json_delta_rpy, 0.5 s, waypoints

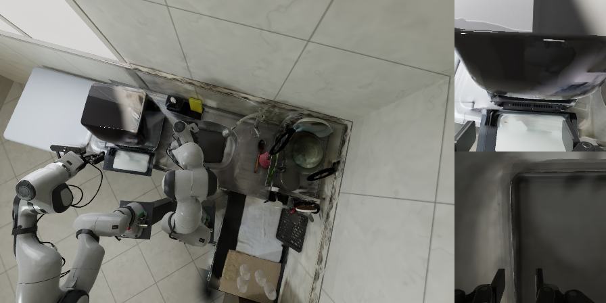R 524 -123 122, -1 0 -100, -15 -99 0, 35. L 355 258 552, 51 0 -86, -4 -100 -2, 89. Camera 252 -401 1514, 15 1 -99, 6 -100 0

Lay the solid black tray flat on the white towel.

{"right": {"position": {"x": -3.8, "y": 10.6, "z": -70.4}, "rotation": {"roll": 0.0, "pitch": -0.2, "yaw": 0.6}}, "left": {"position": {"x": 0.0, "y": 0.0, "z": 0.1}}}
